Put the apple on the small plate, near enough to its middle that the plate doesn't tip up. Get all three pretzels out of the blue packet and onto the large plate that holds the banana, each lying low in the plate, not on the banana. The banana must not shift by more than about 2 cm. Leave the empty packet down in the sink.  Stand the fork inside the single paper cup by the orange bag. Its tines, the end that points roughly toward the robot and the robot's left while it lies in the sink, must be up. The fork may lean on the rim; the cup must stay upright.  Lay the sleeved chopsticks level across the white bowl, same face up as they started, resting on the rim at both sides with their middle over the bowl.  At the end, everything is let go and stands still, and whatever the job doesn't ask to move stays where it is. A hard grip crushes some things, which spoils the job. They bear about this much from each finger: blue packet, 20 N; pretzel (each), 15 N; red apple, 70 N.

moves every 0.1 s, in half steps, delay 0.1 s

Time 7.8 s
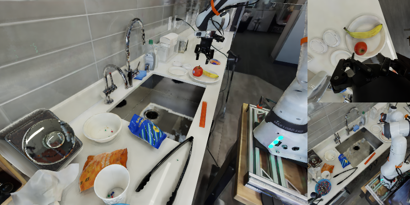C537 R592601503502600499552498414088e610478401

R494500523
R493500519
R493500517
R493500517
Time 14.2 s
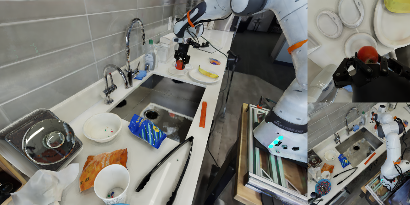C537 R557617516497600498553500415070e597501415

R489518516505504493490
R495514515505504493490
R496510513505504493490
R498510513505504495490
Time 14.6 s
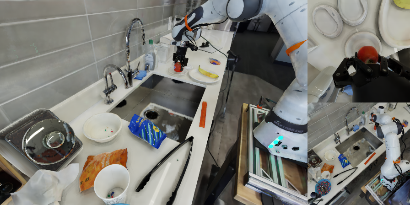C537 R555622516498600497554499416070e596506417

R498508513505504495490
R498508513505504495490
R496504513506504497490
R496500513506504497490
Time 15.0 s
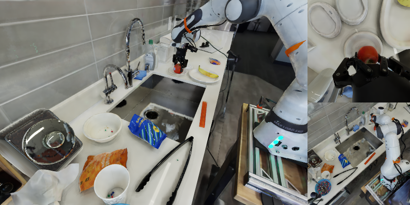C537 R555624516499600497554498416070e595507418

R496500513506504497490
R498500513506504497490
R498500513506504497490
R498500513506504497490
R498500511506504497490
R498500511506502497490
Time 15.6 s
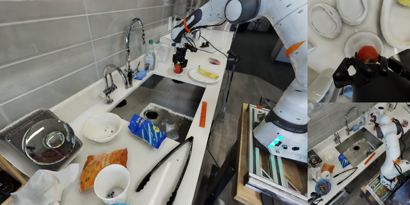C537 R555624517499600497553498415070e595507418

R499500508
R501502506
hold
hold
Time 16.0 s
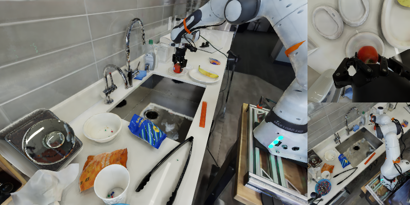C537 R555624518500600499552499415070e595508418

hold
hold
hold
R502500498500500500518
R502500498500500500518
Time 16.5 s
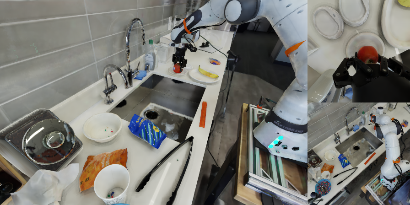C537 R555624518500600500552500415070e595508418

R502500498500500500518
R501500496500500498510
R501498496
R499496496
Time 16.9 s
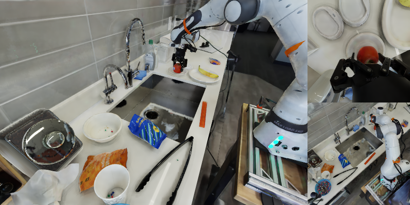C537 R555625518500600500552500415088e595508418

R499496496
R501496496
R502496498
R504496497
R504496497
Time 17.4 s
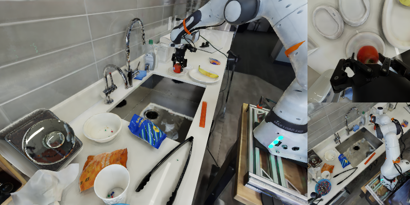C537 R554624518500600500552500415088e595508418

R502496498
R501472496
R501446496
R501404492
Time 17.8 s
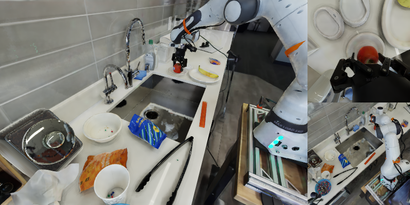C537 R555624519501600501552500415088e595507417

R501372484
R508390452496494501500
R513420421496490501500
R520454395494486501500
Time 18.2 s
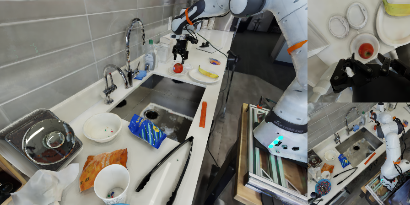C537 R554609519501600502553501415088e596500414

R524484380494482501500
R524500380496480503500
R524508382498480502500
R520506405501482504500
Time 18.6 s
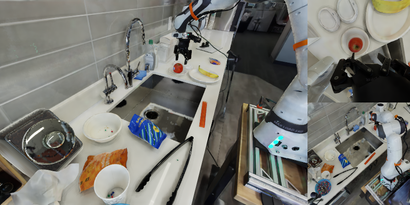C537 R556606505502600499558498418088e599489406

R518504406501482504460
R518502404501480504460
R518502395501480504460
R513498412501482504468
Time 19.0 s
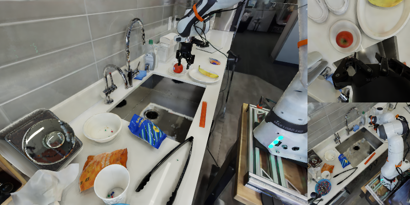C537 R559608492502600499563498422070e601482400

R513498410503482506477
R514498408503480506487
R517500400503480506500
R514498416501482504500
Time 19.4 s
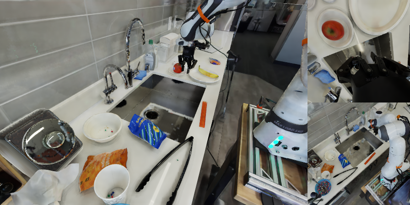C537 R561610480502600499568498427042e604477394

R513496412501482504500
R513496410503482506500
R514500404503480506500
R512498419503482506500
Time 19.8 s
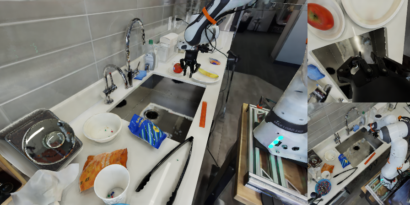C537 R563612466502600499573498432042e607472388

R514496416503482504500
R514496414503482504500
R514498406503480506500
R511496421501484506500
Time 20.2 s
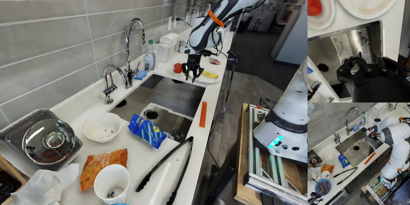C537 R565614456503600499577497437042e610469384

R512496419501482506500
R514496416503482506500
R514498408503480506500
R511496423503482504500
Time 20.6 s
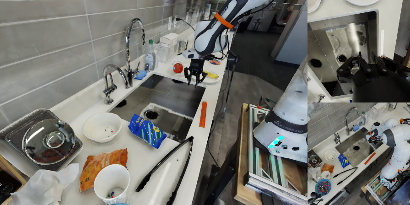C537 R567615443502600499581497442042e613466380

R513496421503482504500
R513496421503482506500
R513498410503482506500
R512496427503486506500
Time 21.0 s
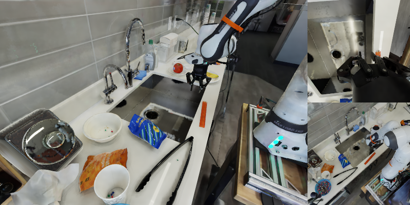C537 R569617431502600498586497448042e616464375

R511496423503484506500
R511496421503484506500
R513498410505484505500
R510496427505486503500
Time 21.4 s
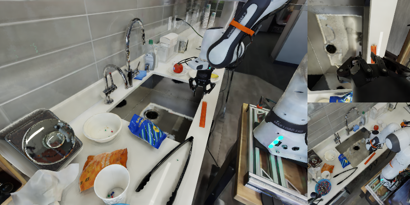C537 R571619419502600498589497455042e619463371

R510494429503488504500
R507494436503490506500
R506494440503490506500
R505494446503492506500
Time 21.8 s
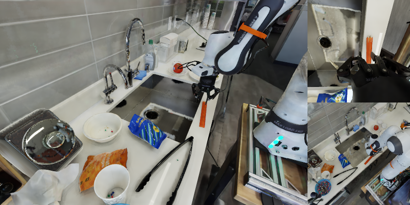C537 R573620409503600499592497461042e621462368

R501492459503494506500
R500492467503494506500
R498492474503496506500
R498492476503496506500
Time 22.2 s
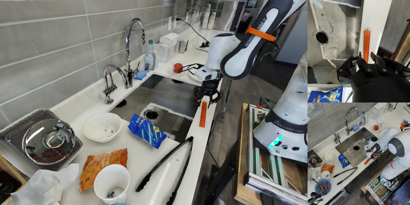C537 R574621402502600499593497465042e623461366

R496492478503496506500
R496492478503498504500
R496492478
R497492480503498506500
